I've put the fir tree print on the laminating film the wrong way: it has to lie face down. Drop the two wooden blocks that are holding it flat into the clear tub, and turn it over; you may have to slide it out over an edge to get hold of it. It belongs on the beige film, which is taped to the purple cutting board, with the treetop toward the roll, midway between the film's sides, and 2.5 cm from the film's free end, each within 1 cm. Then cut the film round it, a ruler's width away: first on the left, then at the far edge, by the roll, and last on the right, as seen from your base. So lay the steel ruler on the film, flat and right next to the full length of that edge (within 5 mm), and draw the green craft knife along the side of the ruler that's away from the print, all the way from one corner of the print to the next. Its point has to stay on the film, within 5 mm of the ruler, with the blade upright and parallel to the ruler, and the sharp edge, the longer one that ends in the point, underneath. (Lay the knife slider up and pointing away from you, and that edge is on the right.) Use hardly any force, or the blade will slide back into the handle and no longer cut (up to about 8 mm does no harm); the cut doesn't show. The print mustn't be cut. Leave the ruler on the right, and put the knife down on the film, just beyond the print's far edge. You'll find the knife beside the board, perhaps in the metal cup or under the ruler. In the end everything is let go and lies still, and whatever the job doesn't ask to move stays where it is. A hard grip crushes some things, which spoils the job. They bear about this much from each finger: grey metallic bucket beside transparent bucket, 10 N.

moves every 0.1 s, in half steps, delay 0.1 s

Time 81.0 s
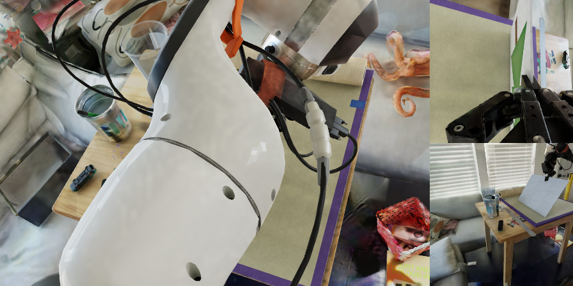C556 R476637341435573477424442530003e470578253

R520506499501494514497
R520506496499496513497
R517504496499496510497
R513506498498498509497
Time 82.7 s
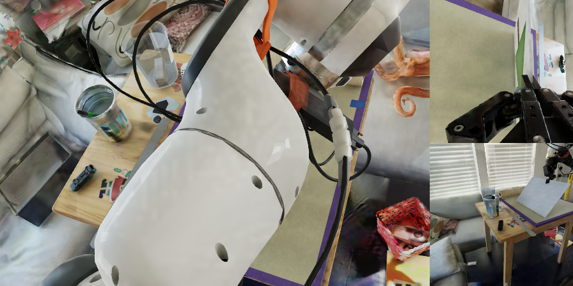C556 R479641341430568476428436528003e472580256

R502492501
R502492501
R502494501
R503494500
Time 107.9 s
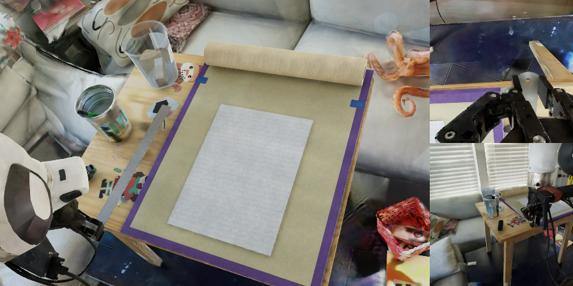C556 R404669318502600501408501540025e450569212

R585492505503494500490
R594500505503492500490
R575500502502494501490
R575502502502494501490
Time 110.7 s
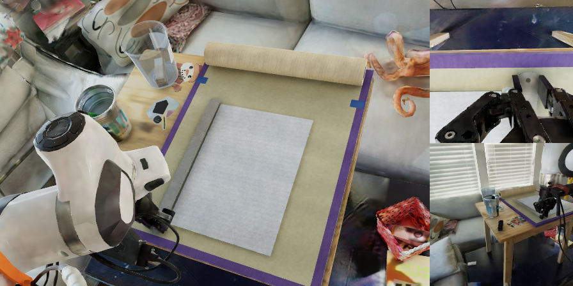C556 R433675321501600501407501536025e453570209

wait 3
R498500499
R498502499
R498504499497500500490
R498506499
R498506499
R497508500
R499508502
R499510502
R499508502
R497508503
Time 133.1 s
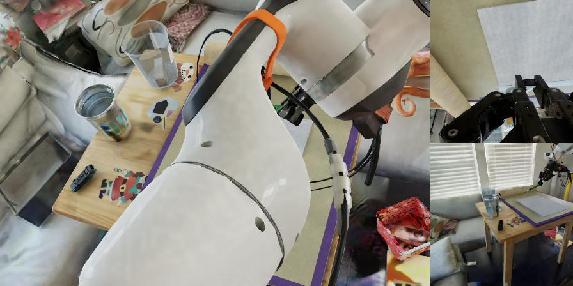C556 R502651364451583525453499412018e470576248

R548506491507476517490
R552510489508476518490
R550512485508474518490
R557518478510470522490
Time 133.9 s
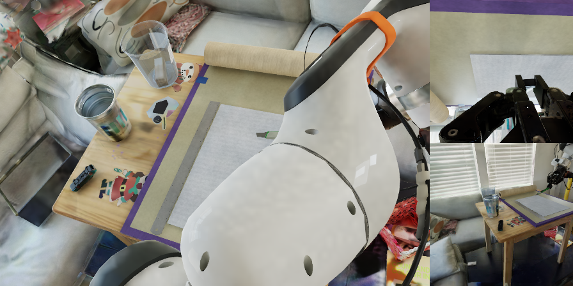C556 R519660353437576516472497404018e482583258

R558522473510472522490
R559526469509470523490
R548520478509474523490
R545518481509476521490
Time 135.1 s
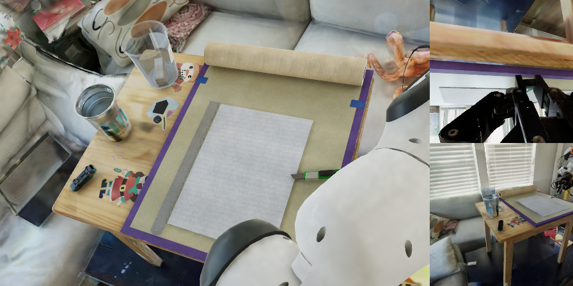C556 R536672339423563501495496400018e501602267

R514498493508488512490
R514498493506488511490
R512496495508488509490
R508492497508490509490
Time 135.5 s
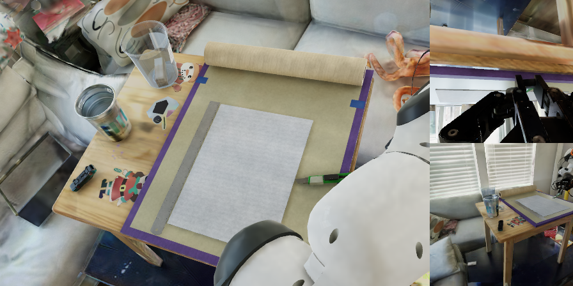C556 R538673337421562499498496400018e503605268

R504490501506492508490
R502488501506492508490
R500486503508492507490
R499486502508492507490
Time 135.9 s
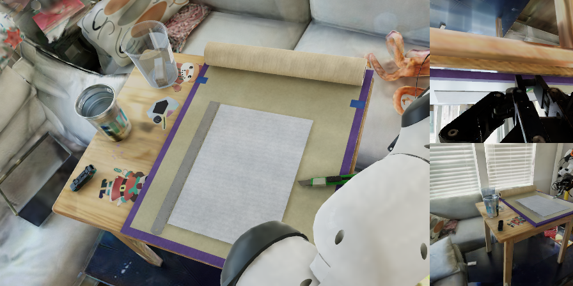C556 R539673337421561499499497400018e504606268

R499486502508494507490
R502490501506494505490
R503494503505496504490
R502498504
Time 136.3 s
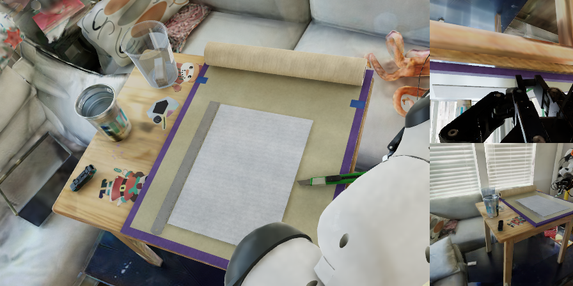C556 R539672337420560498501499400018e505607268

hold
R497500503
R497498503
R496496502
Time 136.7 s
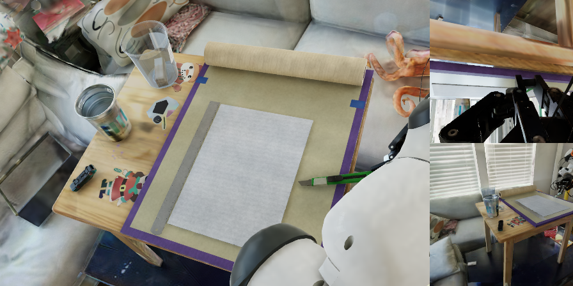C556 R539672337419559498503500400018e506608268

R499496502
R497498500
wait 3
R497504500
R496510499
R496516499
R494520498
R494520500
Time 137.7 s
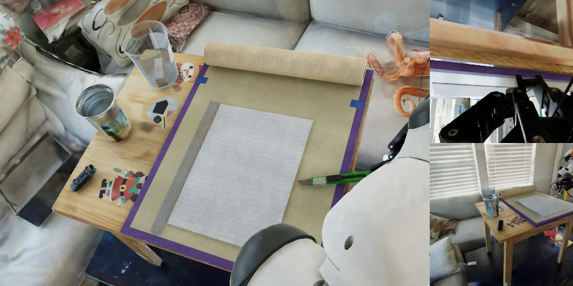C556 R539672337419559498502500400018e506608268

R496520502
R497522503
R499522504
R500522506
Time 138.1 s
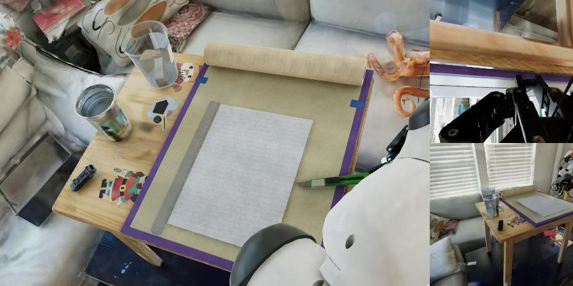C556 R538673337418558498502499400018e506608268

R500520506
R502518507
R503516505
R503516505
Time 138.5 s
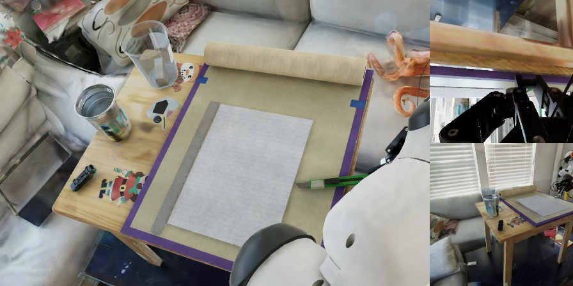C556 R538674336418557497503499400018e506609268

R503516505
R502512504
R499508502
hold
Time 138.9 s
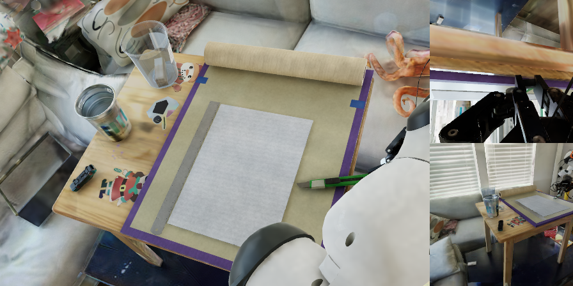C556 R538676338419559498502500400018e506609268

hold
R501498496
R501496496
R501496496
R501496496
R500498497
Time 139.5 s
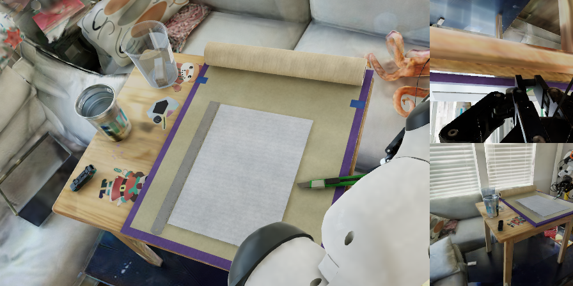C556 R538676338419559499502500400018e506608268

R498498496
hold
hold
R500502500500500500516
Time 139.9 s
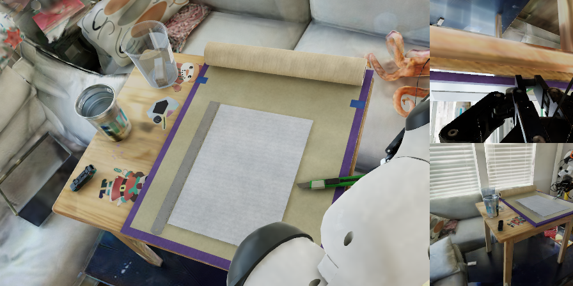C556 R538676337419559498502500400018e505608268

R500502500500500500516
R500502500500500500516
R502500501500500500509
hold
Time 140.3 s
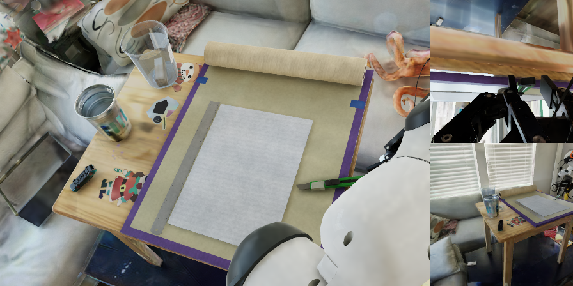C556 R538676337419559498502500400034e505608268

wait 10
R514500502
R527498502
R543498500496502502500
R552500498493504505500
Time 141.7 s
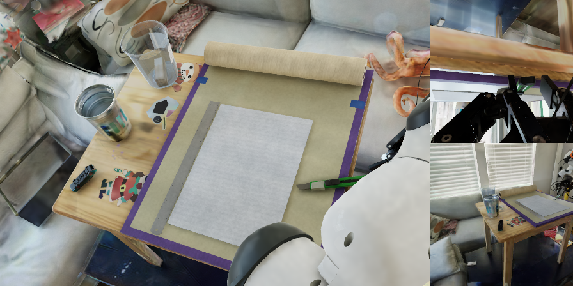C556 R541675337420560499501501400034e507610268

R544502496485510514500
R534504495479516521500
R518504497472522529500
R508504497468526533500
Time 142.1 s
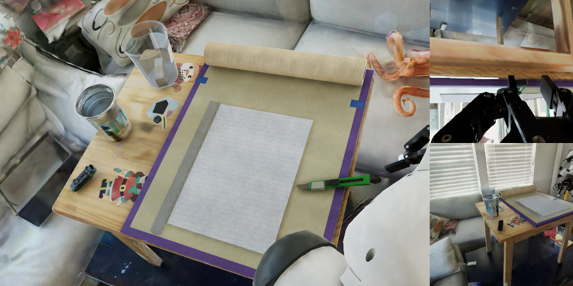C556 R546675336417556500494492400034e513617267

R501504496467528535500
R500502494467528535500
R497498495466528536500
R495494493466528536500
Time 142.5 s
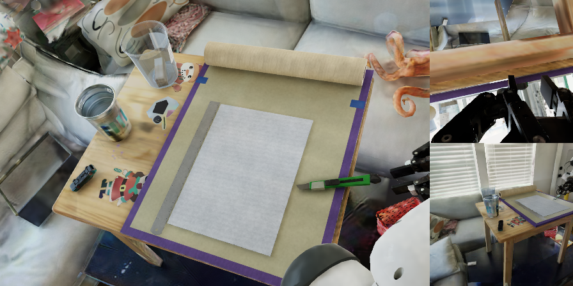C556 R547676335411546505483477404034e518624265

R495492490466530536500
R495492490466530536500
R492490491466530539500
R491490489465532541500
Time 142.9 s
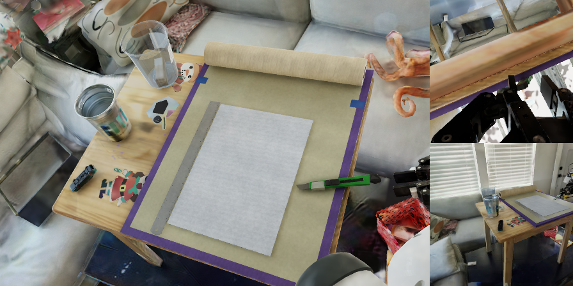C556 R548677333407533513472456414034e521627263

R488488490466532542500
R486486488466532542500
R485482490466534539500
R482480493466534539500
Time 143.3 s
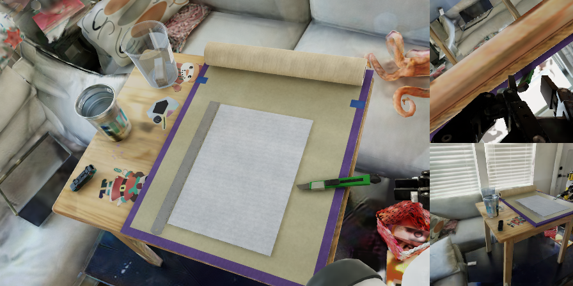C556 R547678331405520522470438428034e522625260

R481480494466536536500
R479482497464538535500
R479482497464538535500
R477482496464538535500
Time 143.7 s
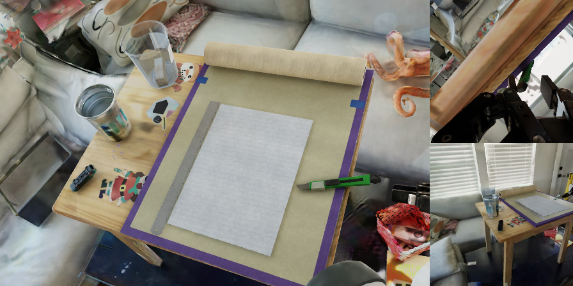C556 R546678330406511533471422444034e520619258

R476482497463538537500
R476484497463538537500
R476484497461540535500
R476486497463540534500
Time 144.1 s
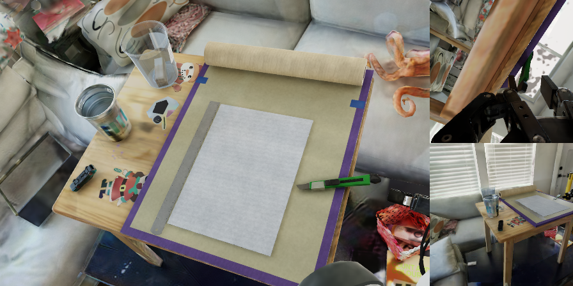C556 R543678329411503546477410463034e517612256

R476484497463540534500
R476484497463538534500
R477484496463538534500
R479484497463538534500
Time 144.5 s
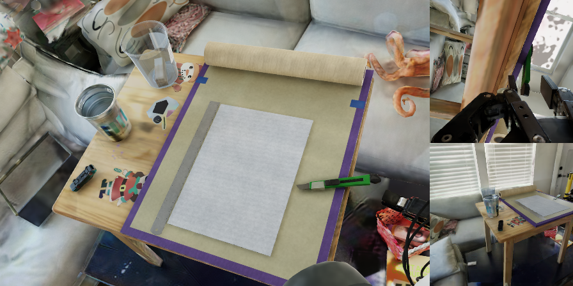C556 R541678328419501559486403482034e513604254

R481486497467536532500
R483484498471532528500
R487486499480524520500
R493486502488518514500
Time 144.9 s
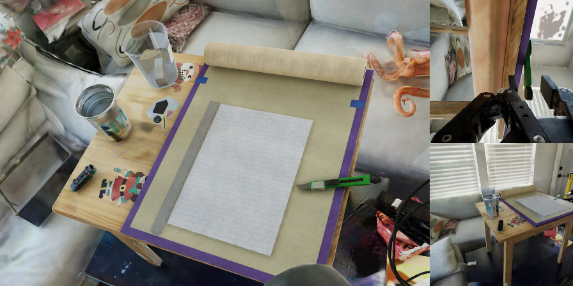C556 R538678327427501569496400497034e508597251

R499486504492512509500
R503488505495510509500
R505490507496510507500
R506490505498508506500
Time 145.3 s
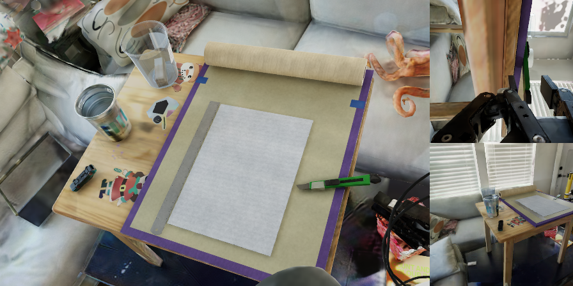C556 R537677327429501570498400499034e507595251

R505492504497506503500
R503494503
R502496501
hold
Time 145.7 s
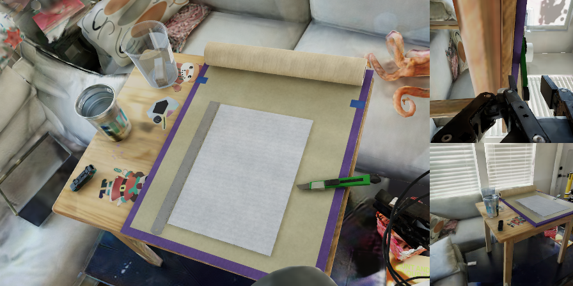C556 R538676328431500573500400500034e506594250

hold
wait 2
R493502508
R487502515
R479502524
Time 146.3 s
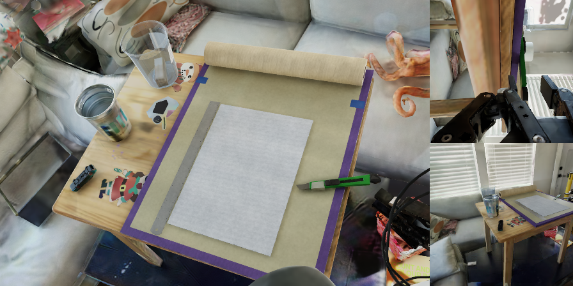C556 R538676328431500573500400501034e505594251

R474500527
R476498524
R479496521
R481496518
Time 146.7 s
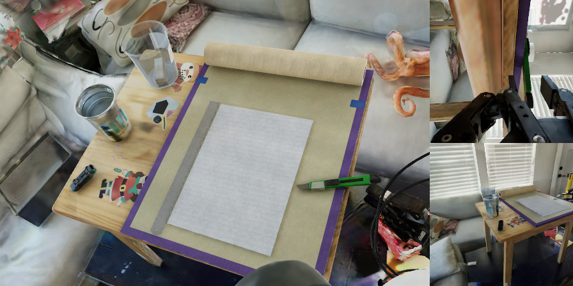C556 R534676332431501572500400501034e504593252

R484496515
R487496512
R487498512
R487498512
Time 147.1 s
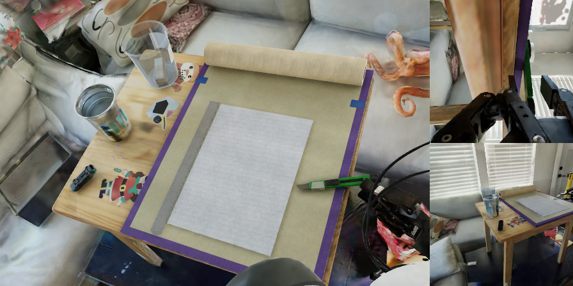C556 R532676334431501572500400501034e503592252

R487498512
R488498511
R492496509
R496496505
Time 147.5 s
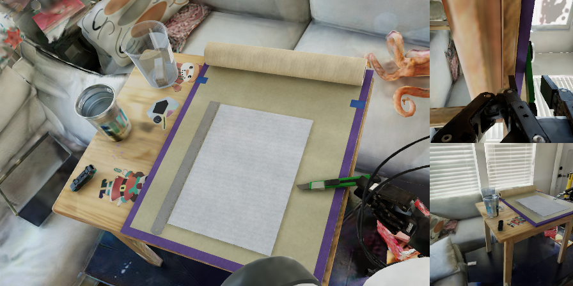C556 R531676336431501573500400501034e502592253

R497496503
hold
hold
R499498502502500501466
R500498500502500501466
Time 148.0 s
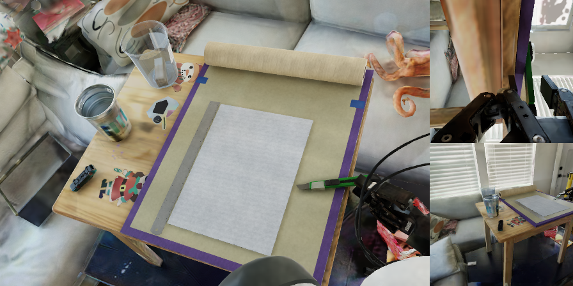C556 R530676336431501572500400501031e502592253

R501498498502500501469
R503500497500500500478
R503500497500500500487
R501500498500500500493
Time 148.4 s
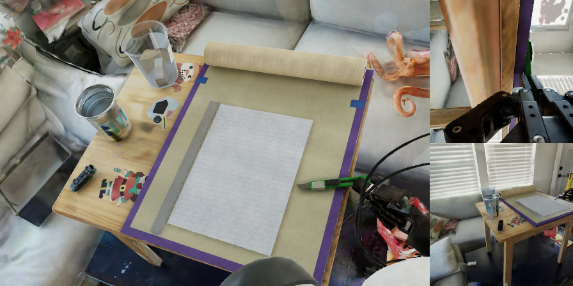C556 R531676336431500573500400501007e502592252

R500500500500500500493
R500500500500500500493
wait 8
R497482500
R493464499500500497493
R474446499495498490493
R454436498489498482493
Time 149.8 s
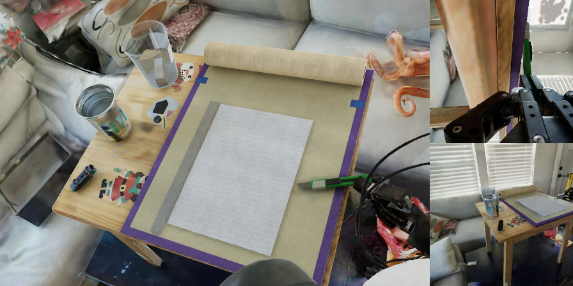C556 R531674336431500573500400500007e500590251

R426442494484496473493
R403452490479494466493
R408464487481494470493
R405470484481494467493
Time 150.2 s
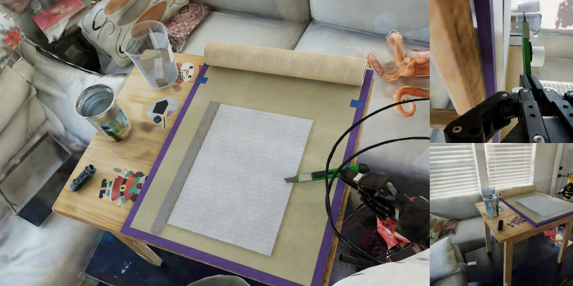C556 R521666337431515571485401507007e488580244

R405476481479494466493
R416482480481494470493
R412478482481494467493
R408478481480494465493
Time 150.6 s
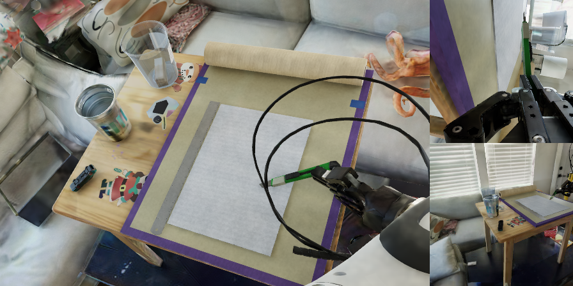C556 R511663337433530568472405514007e476573235

R419480483482494469493
R412476482482494469493
R411474481482494466493
R422480483484496470493
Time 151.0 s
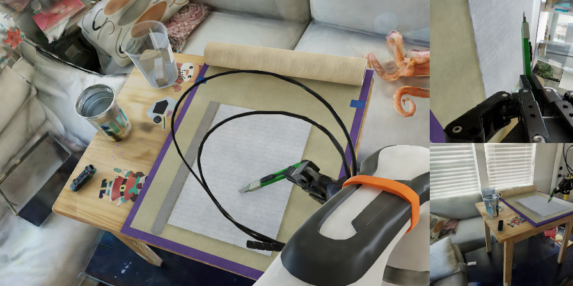C556 R497660336439548562455414523007e463570223

R418476482484494467493
R415476482480494465493
R427480484482494469493
R420478486482496466493
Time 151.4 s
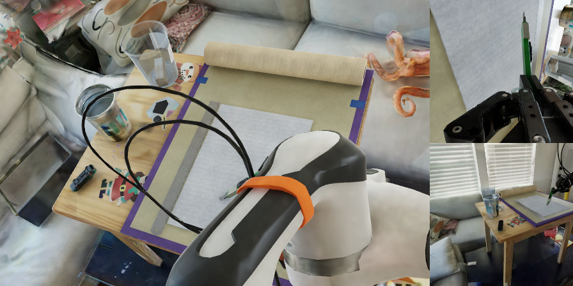C556 R485657335447563556441425528007e452570212

R418476484482496466493
R428480485485496468493
R424478487484494467493
R421478487482494466493
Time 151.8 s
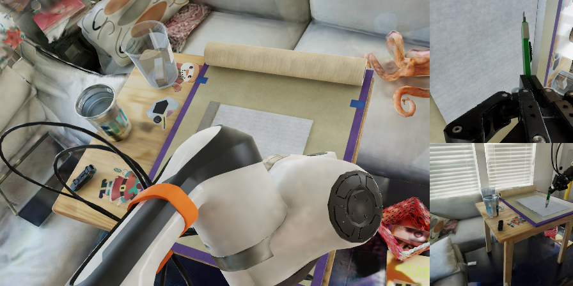C556 R474653334457575550429438533007e443572203

R431480488482494469493
R431480491484496470493
R441480491485496471493
R448482492487496475493
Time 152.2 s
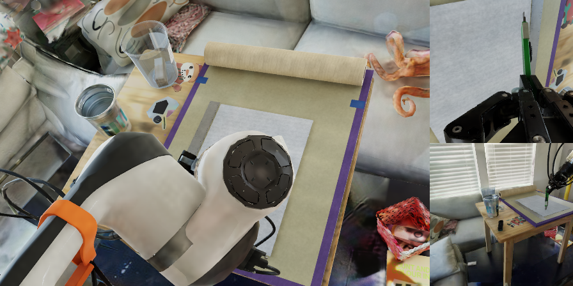C556 R463651333469585542420453536007e436574198

R456482496489496480493
R469484499492496485493
R475484502492496488493
R477486502492496491493
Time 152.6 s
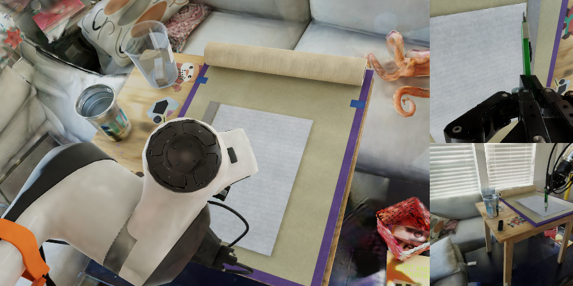C556 R457650332476589539416461537007e432576195

R478486504492496491493
R476484503491494492493
R476484503491494492493
R477484502491494492493
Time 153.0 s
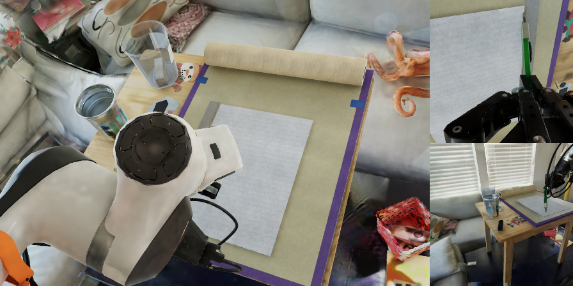C556 R454649332481591537414467538007e431577194

R476484500491494492493
R480486499491496495493
R486486498491496498493
R490488496493496499493
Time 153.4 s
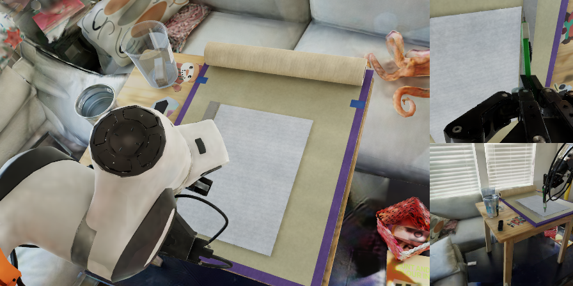C556 R452649332484592536412470538007e430577194

R493488496493496502493
R494490495493496502493
R494490495493494502493
R494490498494496500493
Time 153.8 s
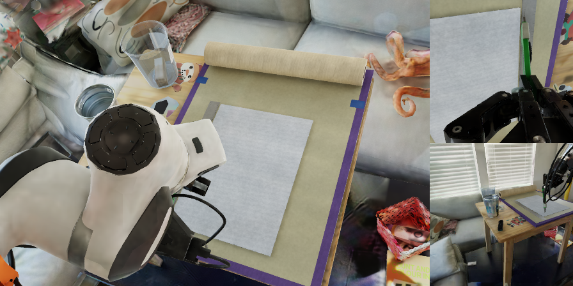C556 R452648332484592535412471538007e430577194

R497492500
R500496503
hold
R500504503
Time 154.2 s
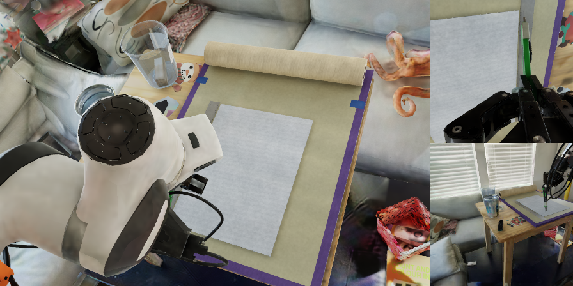C556 R451647331484593534412471537007e430577194

R500504503
hold
hold
hold
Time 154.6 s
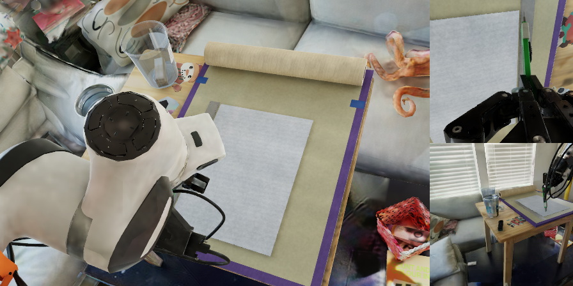C556 R452647332483593533412471537007e431577195

hold
R494500498500498500493e505500497
R484500494496498499493e521496494
R468502491491496495493e543490493
R452504488485496493493e568484495
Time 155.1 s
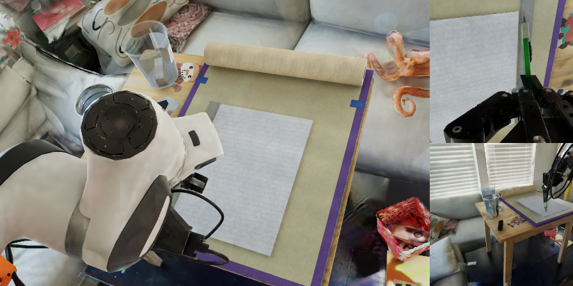C556 R451647331484593532411472537007e433576195

R440508487482496487493e585480503
R434512490480496483493e598476516
R435516496481496479493e599476530
R438518502486498477493e594478544
